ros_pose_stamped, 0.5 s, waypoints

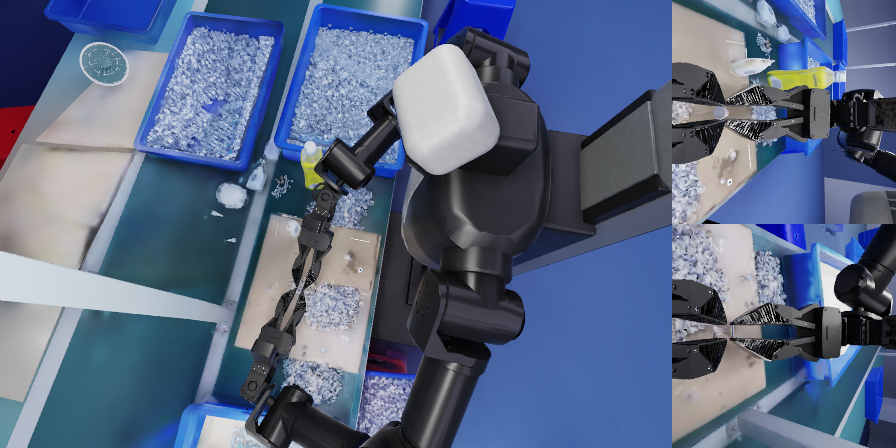R 309 192 115, 15 87 -47, 99 -17 0, 13. L 313 217 121, -16 -94 -30, -99 17 0, 13. Camera 192 299 1047, 6 -30 -95, -98 -19 0
right_pose: {position: {x: 0.3089, y: 0.1920, z: 0.1146}, orientation: {x: -0.655, y: -0.553, z: -0.394, w: 0.332}}
right_gripper: {position: 0.0131}
left_pose: {position: {x: 0.3127, y: 0.2172, z: 0.1210}, orientation: {x: 0.520, y: -0.615, z: 0.384, w: 0.452}}
left_gripper: {position: 0.0127}

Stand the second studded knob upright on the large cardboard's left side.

right_pose: {position: {x: 0.3040, y: 0.1717, z: 0.1236}, orientation: {x: -0.654, y: -0.554, z: -0.394, w: 0.332}}
right_gripper: {position: 0.0275}
left_gripper: {position: 0.0000}
